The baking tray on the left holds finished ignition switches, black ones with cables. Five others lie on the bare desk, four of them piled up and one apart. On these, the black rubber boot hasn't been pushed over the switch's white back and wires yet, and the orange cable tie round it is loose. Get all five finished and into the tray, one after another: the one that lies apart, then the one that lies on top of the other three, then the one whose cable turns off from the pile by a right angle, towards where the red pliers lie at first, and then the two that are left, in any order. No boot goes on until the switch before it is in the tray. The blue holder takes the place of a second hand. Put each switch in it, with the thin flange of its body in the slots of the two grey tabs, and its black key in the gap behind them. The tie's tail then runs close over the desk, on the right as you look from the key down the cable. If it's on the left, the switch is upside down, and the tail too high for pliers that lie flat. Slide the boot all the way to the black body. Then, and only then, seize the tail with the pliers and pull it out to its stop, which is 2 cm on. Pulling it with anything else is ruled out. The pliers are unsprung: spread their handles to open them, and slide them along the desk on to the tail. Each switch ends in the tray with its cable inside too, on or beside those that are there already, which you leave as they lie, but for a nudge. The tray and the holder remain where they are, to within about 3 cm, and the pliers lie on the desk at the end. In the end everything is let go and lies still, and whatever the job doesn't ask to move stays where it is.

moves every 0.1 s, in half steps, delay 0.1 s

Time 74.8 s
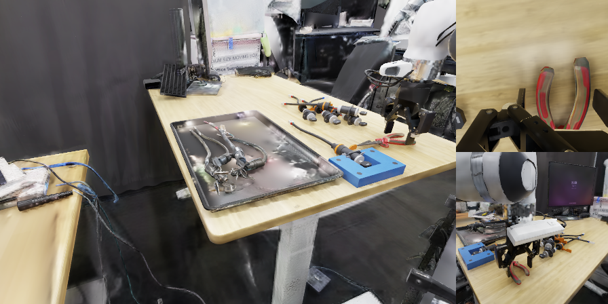C528 R623580420499600500522501402075e689450345

R510502475
R511500472
R510498475
R512496474
R512494474
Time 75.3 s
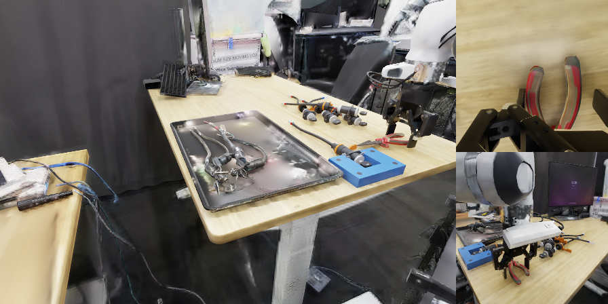C528 R623581417498600499521500402075e690450344

R512492476
R512494480e483470483
R511494485502498495500
R512494487502498495500
R512496487502498493500
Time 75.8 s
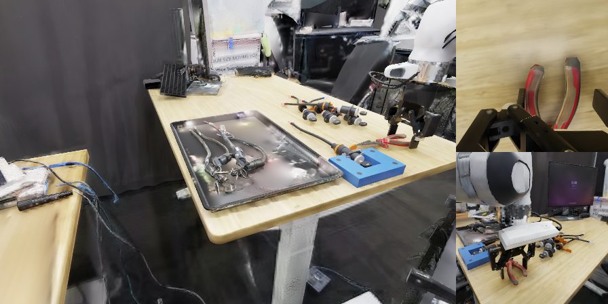C528 R623580415497600499521500402075e690449343

R512496487502498493500
R511496489
R508496493
R505496496
hold
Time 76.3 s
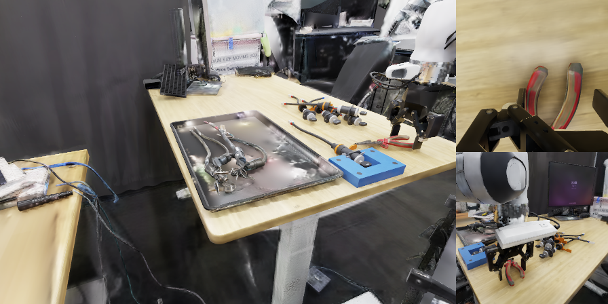C528 R625580414500600500522500402075e688446342

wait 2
R497502503
R497502503
R497502503
R497502503
R497502503
R497502503
R497502503
R497502503
R497502503
hold
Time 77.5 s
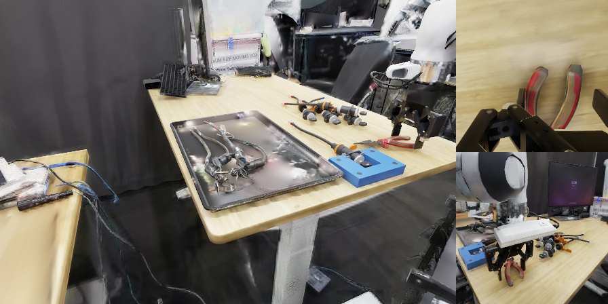C528 R625580413501600500522500402075e688445342

hold
hold
hold
hold
hold
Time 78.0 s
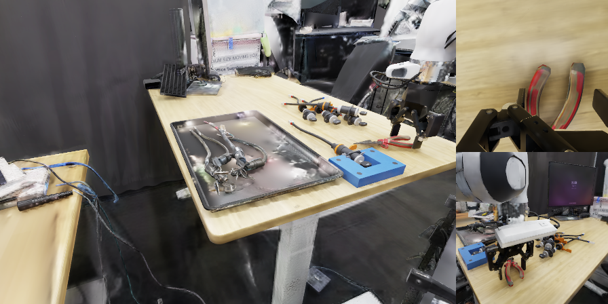C528 R624580414500600500522500402075e688446342

hold
R498502501500506500514
R493504503500514500514
R491504504500514500511
R486504508500518500500
R480506510500520500500
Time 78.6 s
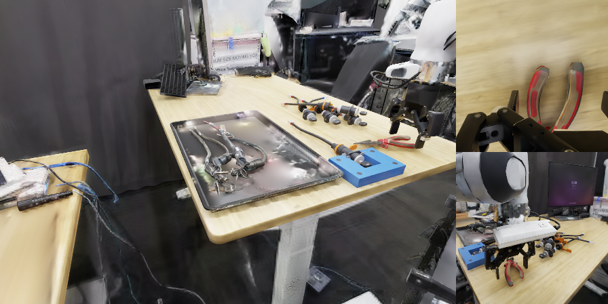C528 R624580414500600500516500401089e688446342

R478506510500518500500
R476506511500518500500
R476508511500520500500
R482506509500514500500
R486510508500508500500
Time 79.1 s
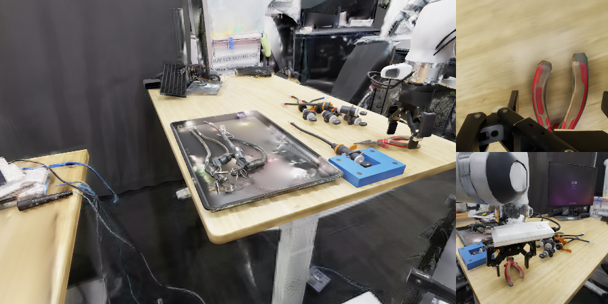C528 R622581415500600500505500400089e687447344

R489514504
R491516504
R491518504
R491520505
R492520507
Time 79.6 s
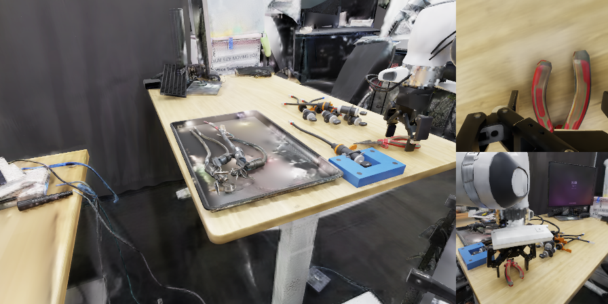C528 R621583415500600499502499400089e686448346

R492520507e486502520
R490520508e486502520
R492516507
R495516504
R500500500500500500500
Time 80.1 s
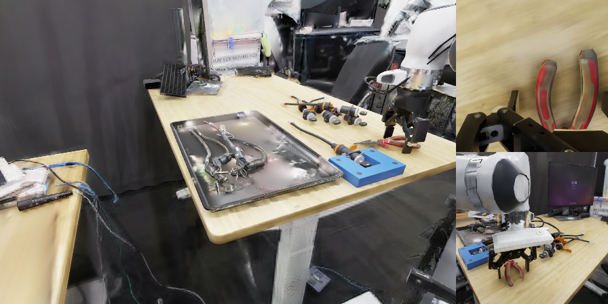C528 R621585416499600500502500400089e686449348

R500500500
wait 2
R499494498
R499486496
R498480494
R498474494
R500476494
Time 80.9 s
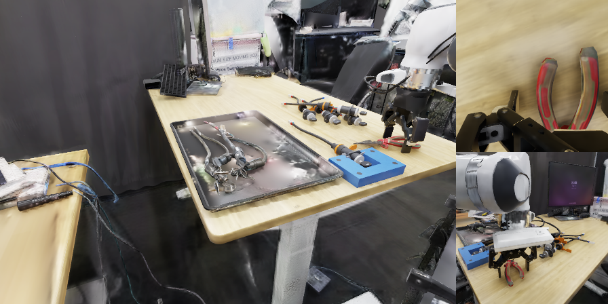C528 R620584416498600500501500400089e686449348

R503482492
R506486489500496496460
R506488489500496496460
R506488489500496496460
R506488487500496496460
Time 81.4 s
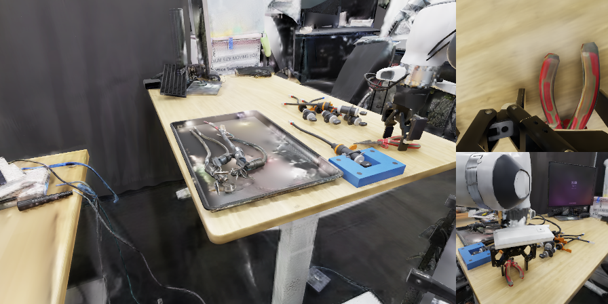C528 R620583417498600500500500400071e686448347

R506490489499496496460
R507494491499498496460
R505496496499498498460
R502496499499500498460
hold
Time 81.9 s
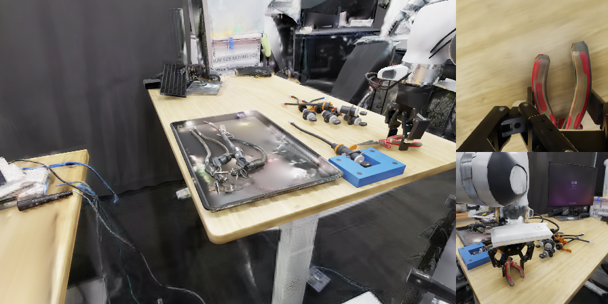C528 R621581415500600500501500400058e685446346

hold
hold
hold
R501498513500486500490
R503496520500474500490
R504494522500476500490
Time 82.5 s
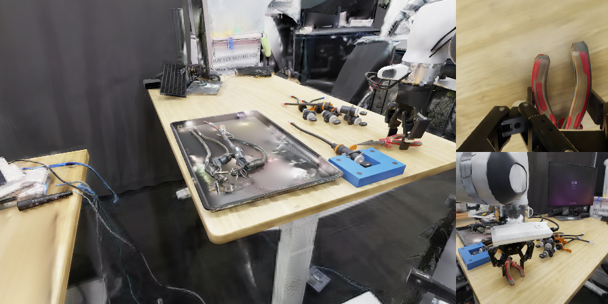C528 R621581415500600500505500400058e684445346

R502496527501474502490
R498500529499472503490
R496502527499470503490
R489508528499470503490e510528522
R485512529499470503490e510530526
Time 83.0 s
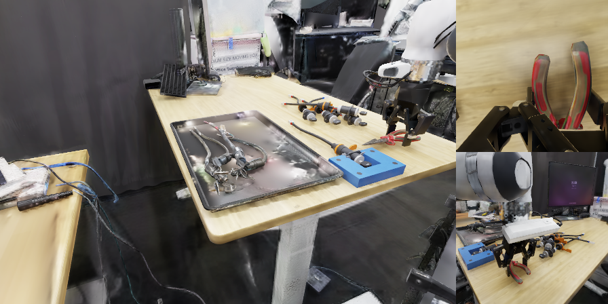C528 R622580418501600500523500403058e684445346

R483516528499470503490
R486516525499478503490
R488516520499488503490
R491518516499494503490
R492518514
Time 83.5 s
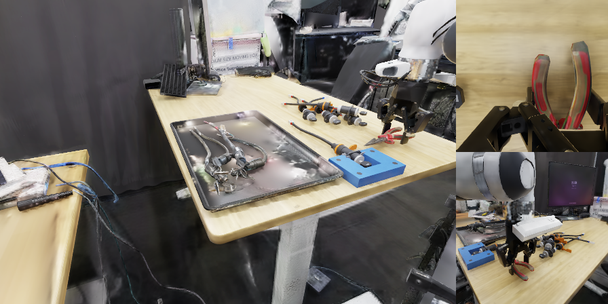C528 R621579420500600501536500407058e685447347

R494516513
R495516515
R494514513
R495510510
R496506506
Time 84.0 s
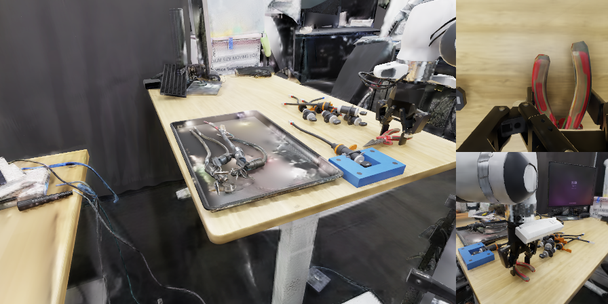C528 R621581421500600500537500407058e685449349

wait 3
R504498499
R504498499
R501498497
R501498497
R501498497
R501498497
R501498497
R501498497
R501498497
R501498497
R501498497
R501498497
hold
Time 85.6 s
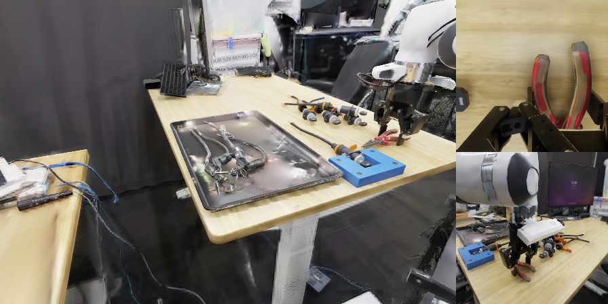C528 R620582422499600500538500407058e686450350

R499498498499500498514
R499498498500500500512
R500498500500500500512
R499500498500500500507
R499500498
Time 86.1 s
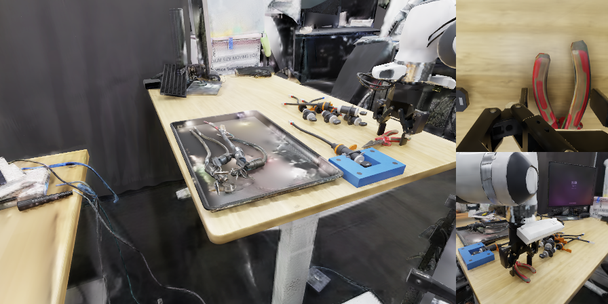C528 R620581422500600500538500407070e686450349

hold
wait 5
R498474501
R498450501
R507440495498502501465
R518442487497500499465
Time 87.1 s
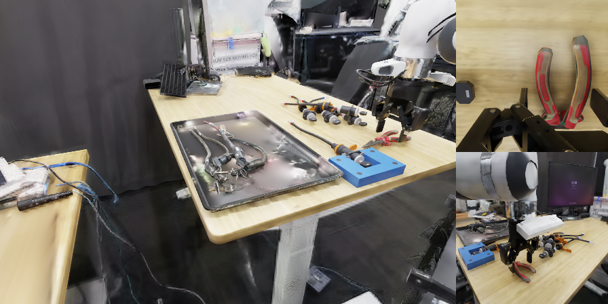C528 R619578423500600501537501407069e686449348

R529466480497498499469
R530484478497496499479
R527498477496496501488
R523500481497496503500
R520500484497496503500e503488480
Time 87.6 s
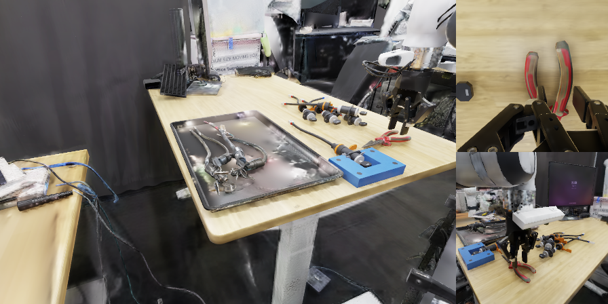C528 R622573420501600500536500407036e686445343

R518498487499496503500e501486480
R515496490499496503500
R510494494500494504500
R506494498501494504500
R503494501502496506500
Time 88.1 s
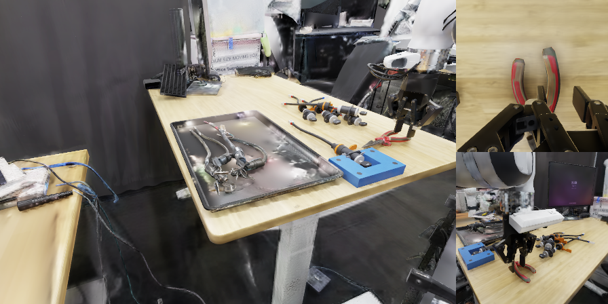C528 R625574417502600499536498407036e686444341

R501494504502496506500
R501494504502496506500
R501494504502496506500
R501494502
R501496502
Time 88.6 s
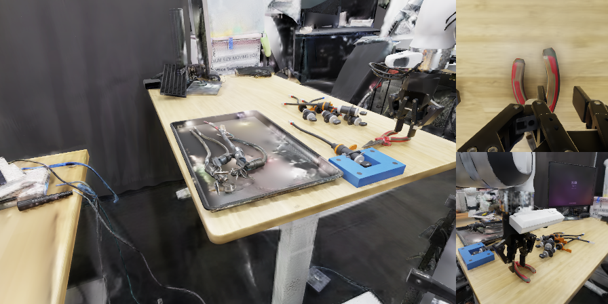C528 R625573418501600500537500407036e687444340

hold
hold
hold
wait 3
R503506501500496500500
R504510505500492500500
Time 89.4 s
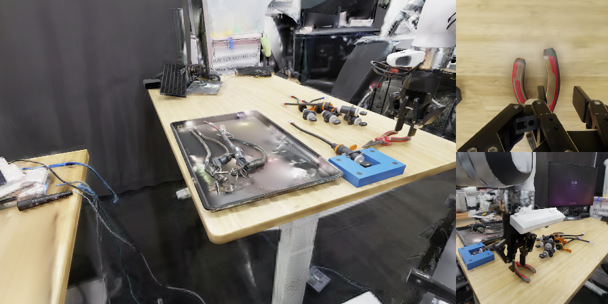C528 R625573418500600500538500407036e687443340

R506516504500492500500
R506522504500494500500
R504526505
R500530506
R497532508500496500500
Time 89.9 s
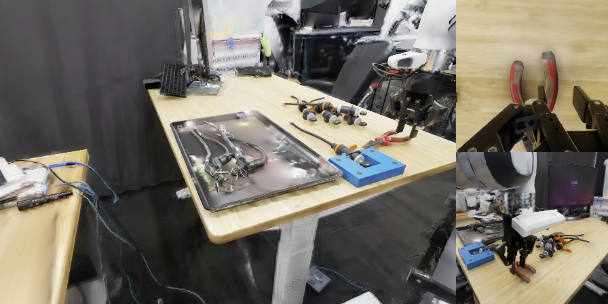C528 R627574417500600500540500408036e687443340

R495532508
R495532510
R496532512
R495530515502498499500
R495524515
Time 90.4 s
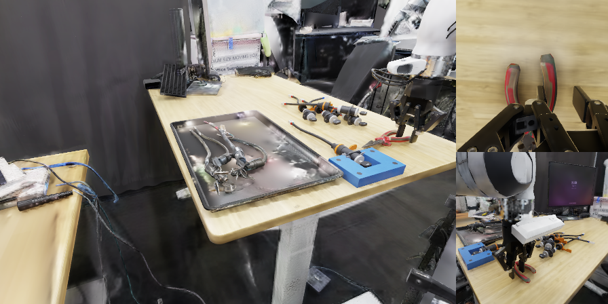C528 R627578417500600499542499409036e686444341

R492520514
R492518514
R492516514
R492520518501500502539
R489520521501502502539
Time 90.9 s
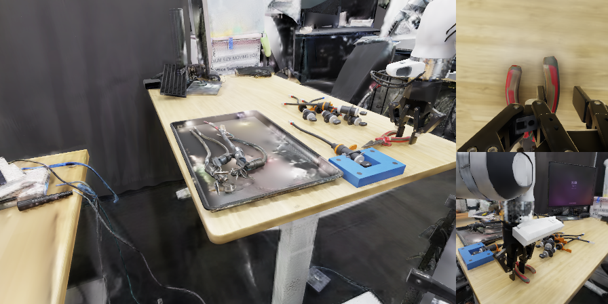C528 R627579417501600500543499410037e686445343

R488518520499502503536
R488514520499502503526
R489512521500502500517
R492510518500502500508
R492508518
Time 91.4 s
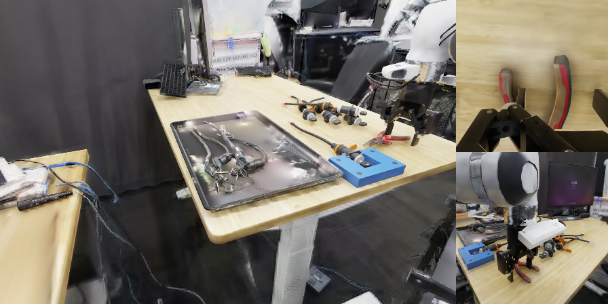C528 R625581420499600500544500410075e687448346

R492508518
R492506518e493510520
R494506513e494508517
R497506508
R499504498
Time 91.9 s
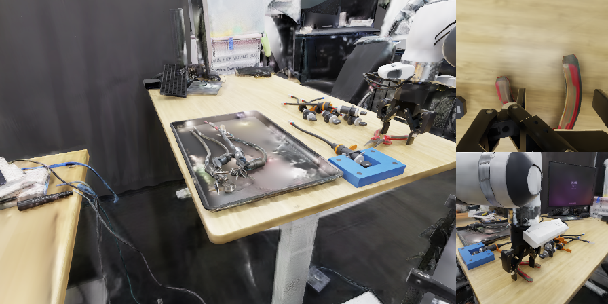C528 R624582423499600501544501410075e686449348

R505502490
R506500487
R508498482
R510496477
R511496472
R512492470
R511490468
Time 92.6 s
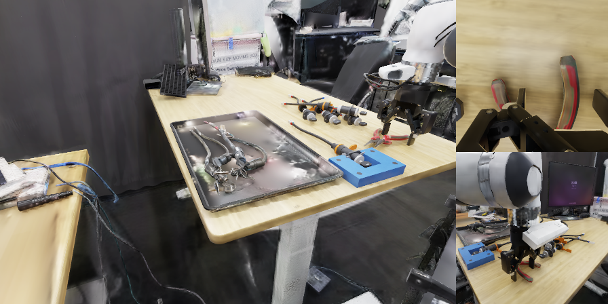C528 R625582422499600500544501410075e687449348

R512488470
R512488474
R509488479
R506490483
R505490485
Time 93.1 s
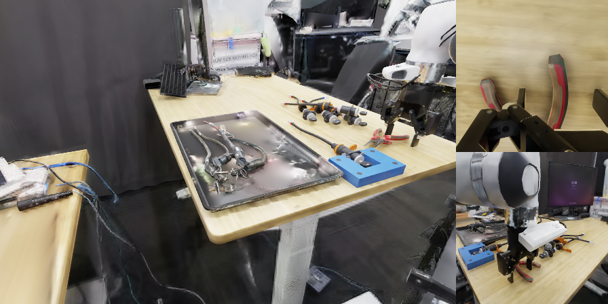C528 R626582420498600500543500410075e688448346

R506490487
R506492489
R505494492
R502496495
hold
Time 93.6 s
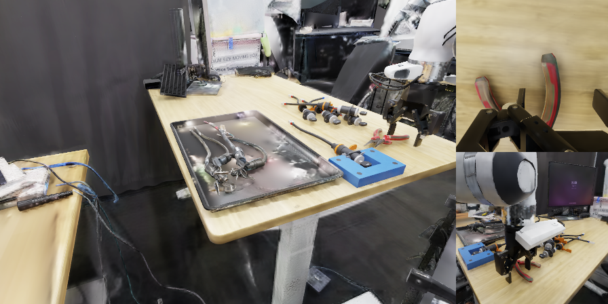C528 R627581418500600500543500410075e687447344

hold
hold
hold
hold
R499502503500500500460
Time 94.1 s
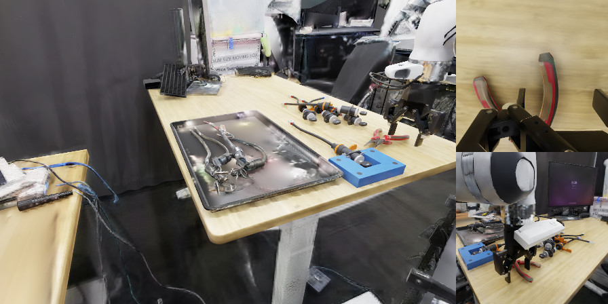C528 R627580418500600500543500410075e687446344

R499502503500500500460
R499502503500500500460
R499502503500500500460
R499502503500500500460
R499502503500500500460
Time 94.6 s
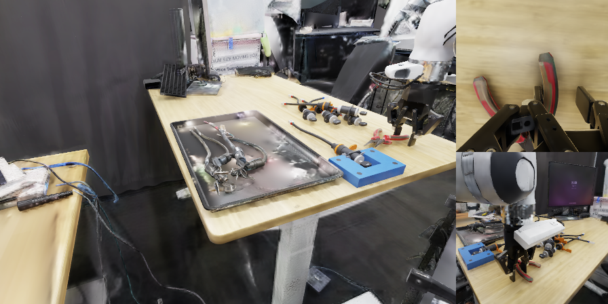C528 R627580418500600500543500410037e687446344

R499502503500500500467
R499502503500500500477
R499502503500500500481
R499502503500500500481
R498502501500500500481
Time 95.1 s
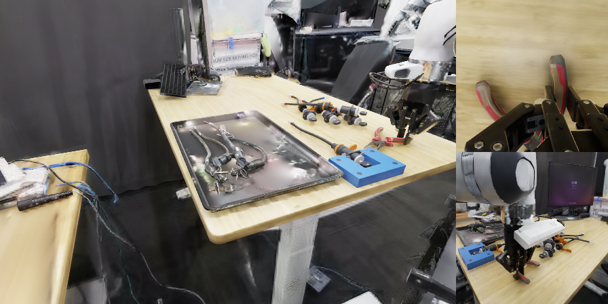C528 R626580418500600500542500409019e687446344

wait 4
R493502498500512500490
R486502497500524500490
R479502495500532500490
R474502495500536500490
R483502494500526500490
R492502495498514501490
